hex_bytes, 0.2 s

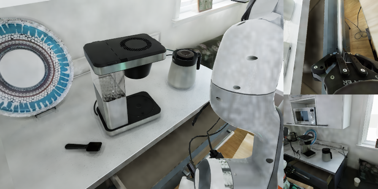R 207 700 359, 6 66 75, 50 63 -59, 16. Camera 810, 0 64 76, 100 0 0

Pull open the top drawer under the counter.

80D8257E67FA805800FFF
